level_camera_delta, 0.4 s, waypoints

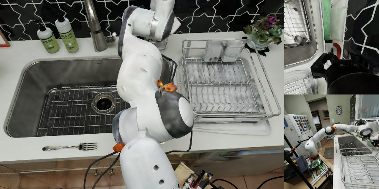R 72 690 785, 0 91 42, -2 -42 91, 52. Camera 995, -1 85 53, 100 1 0

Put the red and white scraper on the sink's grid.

R502502499500499500495
